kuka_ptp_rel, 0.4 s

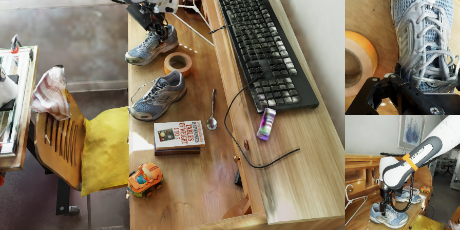R joints 19 38 -2 -97 3 136 -15, 642 199 221, -2 2 -100, -48 88 3, 71. Camera 582 -834 1171, 7 55 -83, 99 -12 0

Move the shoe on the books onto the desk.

PTP_REL {A1 0.46, A2 -2.00, A3 0.12, A4 -2.82, A5 -0.09, A6 0.89, A7 0.53}
GRIP(88.2)
